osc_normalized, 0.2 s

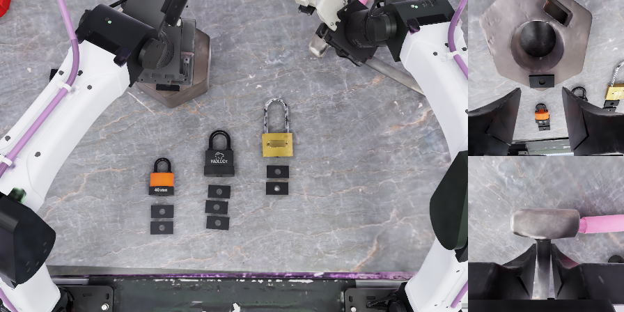R 468 -201 74, 31 35 -88, 87 -47 12, 22. L 397 112 117, 33 -3 -94, -7 -100 0, 59. Camera 142 -6 851, 15 0 -99, 1 -100 0

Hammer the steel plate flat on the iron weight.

[0.005, -0.009, -0.031, -0.002, 0.004, -0.004, 1.00, 0.002, 0.009, -0.036, -0.002, -0.004, 0.004, -0.36]
